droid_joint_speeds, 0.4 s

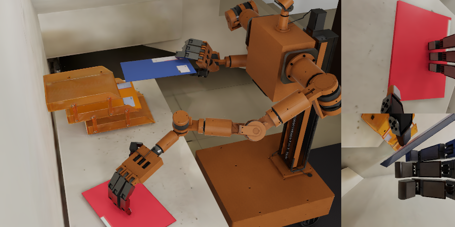R joints 72 -84 -79 -107 -30 -66 -21, 421 -313 246, 78 -58 -24, -12 24 -96, 0, tips -142 -59 122, -122 -83 114, -70 -80 92, -52 -106 78. L joints -151 -89 -46 38 33 -52 103, 806 286 46, -26 -29 -92, 24 91 -35, 115, tips -133 43 140, -208 170 108, -182 199 101, -153 224 98. Torso joints 473. Base. Head 0 42. Camera 1035 1539 1374, -24 -76 -61, -96 30 0

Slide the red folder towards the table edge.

[0.11, 0.07, 0.00, 0.09, -0.07, -0.02, 0.04, 1.00, 0.000, 0.000, 0.000, 0.000, 0.000, 0.000, 0.000, 0.000, 0.000, 0.000, 0.000, 0.000, 0.17, 0.12, 0.13, 0.55, -0.09, -0.38, 0.04, 0.06, 0.000, 0.000, 0.000, 0.000, 0.000, 0.000, -0.002, 0.001, -0.003, -0.002, 0.002, -0.003, 0.000, 0.000, 0.000, -0.004, 0.00, 0.00]
